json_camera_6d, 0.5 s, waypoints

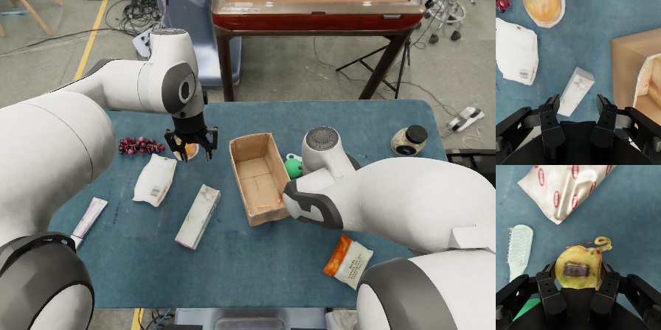R 223 76 874, 19 41 89, -7 91 -41, 63. L -143 -25 751, 3 71 70, 100 -6 1, 56. Camera 859, -1 -41 -91
{"right": {"position": [0.223, 0.076, 0.874], "rotation": [0.979, -0.018, -0.202, -0.067, 0.912, -0.405], "gripper": 0.063}, "left": {"position": [-0.143, -0.025, 0.751], "rotation": [-0.051, -0.697, 0.715, 0.998, -0.058, 0.014], "gripper": 0.056}}

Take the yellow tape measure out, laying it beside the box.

{"right": {"position": [0.224, 0.075, 0.873], "rotation": [0.978, -0.025, -0.209, -0.063, 0.912, -0.406], "gripper": 0.078}, "left": {"position": [-0.205, -0.001, 0.753], "rotation": [0.017, -0.697, 0.717, 1.000, 0.012, -0.013], "gripper": 0.056}}
